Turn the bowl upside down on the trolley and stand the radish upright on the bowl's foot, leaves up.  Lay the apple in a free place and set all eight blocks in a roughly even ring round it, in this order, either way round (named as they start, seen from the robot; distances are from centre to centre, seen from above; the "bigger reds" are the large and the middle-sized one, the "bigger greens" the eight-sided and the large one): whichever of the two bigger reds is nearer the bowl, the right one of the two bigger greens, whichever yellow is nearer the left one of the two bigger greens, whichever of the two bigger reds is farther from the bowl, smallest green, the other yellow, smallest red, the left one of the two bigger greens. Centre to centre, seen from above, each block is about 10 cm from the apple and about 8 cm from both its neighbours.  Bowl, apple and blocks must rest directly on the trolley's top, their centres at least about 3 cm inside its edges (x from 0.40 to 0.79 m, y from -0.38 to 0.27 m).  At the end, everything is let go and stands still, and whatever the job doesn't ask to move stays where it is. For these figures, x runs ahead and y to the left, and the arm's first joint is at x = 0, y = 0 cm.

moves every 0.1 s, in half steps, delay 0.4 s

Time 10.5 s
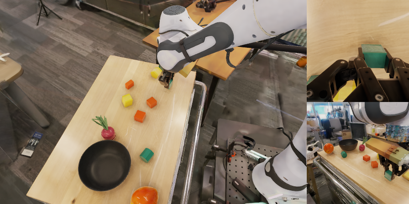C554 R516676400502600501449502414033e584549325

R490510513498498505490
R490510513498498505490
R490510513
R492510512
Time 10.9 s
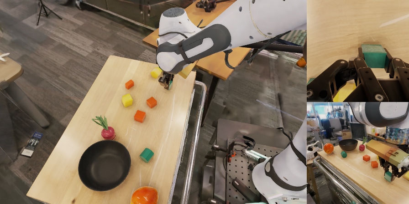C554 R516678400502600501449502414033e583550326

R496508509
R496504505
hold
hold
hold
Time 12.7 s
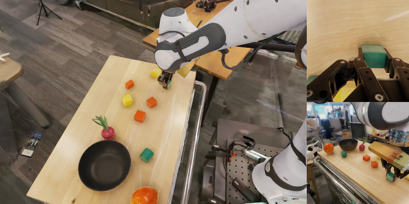C554 R514679402500600500450500414040e582551327

R463428431500532496500
R456450421502536495500
R460470423502534495500
R467488431501532492500
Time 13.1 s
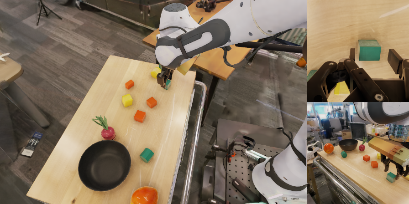C554 R512672400498600499446498416056e585549325

R478498442501528492500
R486500452503524493500
R493500462503520493500
R498500471503516493500
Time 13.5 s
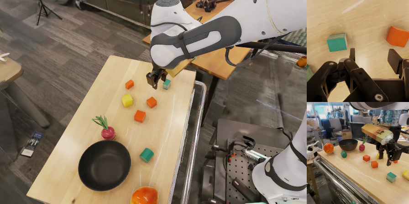C554 R503665388497600499434497425056e588547321

R500500476502514495500
R503502479502512495500
R504504482502512495500
R502504481502510495500
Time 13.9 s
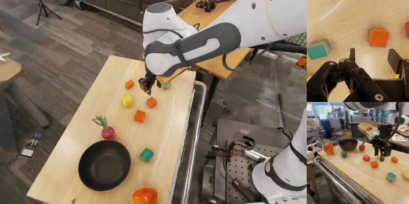C554 R499665382497600499427497432056e587547319

R500504480504510495500
R501506483504510495500
R503504488504508495500
R507504494504506495500
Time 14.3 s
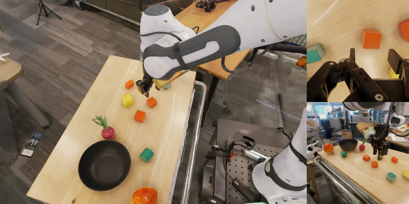C554 R497666379498600498424497435056e587547319

R508504497504504495500
R509504500504504495500
R509504500504504495500
R507502499504504495500
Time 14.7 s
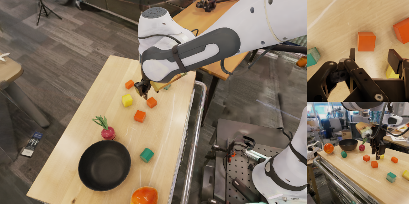C554 R496666377498600498423497437056e587547319

R504500500
hold
R504498502
R504498502
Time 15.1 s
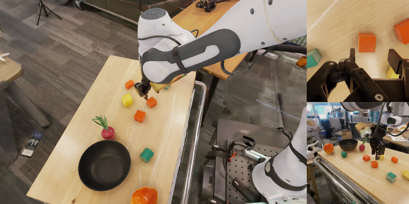C554 R497666377499600499422499438056e587547318

R504498502
hold
hold
hold
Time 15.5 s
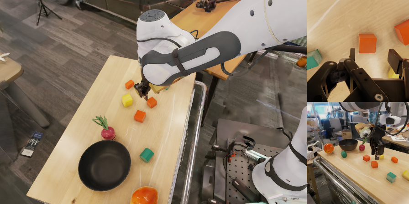C554 R497666377500600500421500438056e587547318

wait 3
R500520500
R500540500500498500500
R498556499
R494568504
R489564506
R484556506
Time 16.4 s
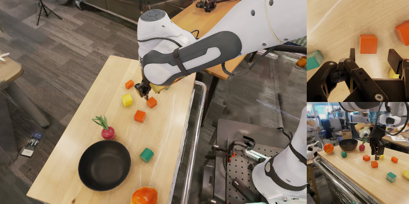C554 R498667377500600500421500438056e587547318

R482546505
R481540503
R482532501498498505484
R482526501496498505484
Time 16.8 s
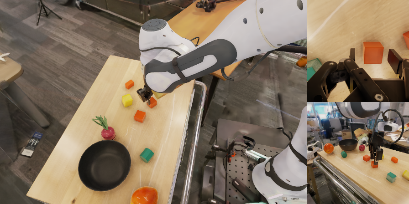C554 R500675377502600501421502439056e584548319

R481520498496498505469
R480518500496498505480
R480518500498496505464
R480518500498496505471
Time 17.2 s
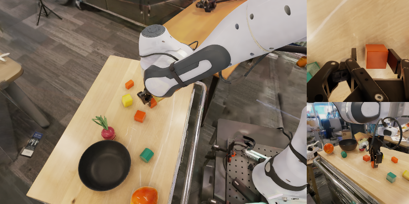C554 R500678377502600502421503439047e582549319

R484512502498498504468
R487504501497498503468
R487476501497498503468
R487446501
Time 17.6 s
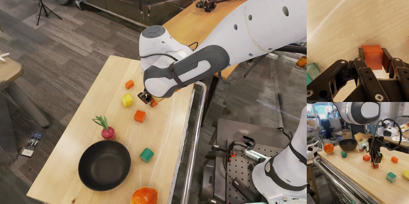C554 R499678377501600502421502438032e581549319

R488448501
R492456499
R498474499
R500488500
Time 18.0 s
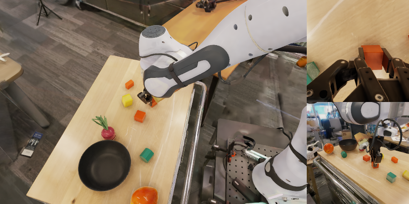C554 R498677377501600502421502438032e582549319

R500494500
R500496500
R499496502
R498496504
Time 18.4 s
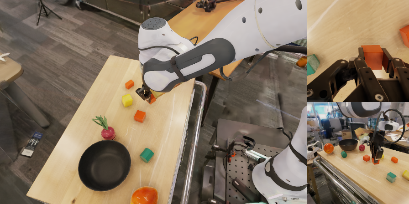C554 R497672377499600501421500438032e584548319

R498496504
hold
hold
hold
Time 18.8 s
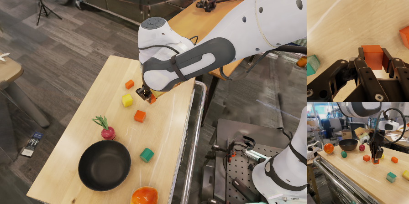C554 R498672377500600500422500438032e584548319

hold
R499502497
R522490505500484500490
R547480512500468500490
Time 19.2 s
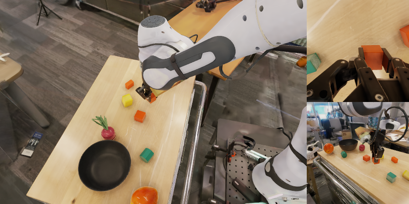C554 R498671377500600500422500437032e584548319

R575478518500456500490
R596480521502450501490
R582486512502462501490
R585494510502460501490
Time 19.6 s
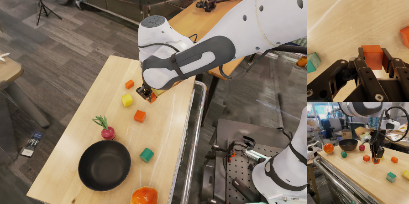C554 R498671378500600500425500434032e585548319

R590500509502456501490
R572504506504464502490
R573510508504466502490
R566514510505466502490
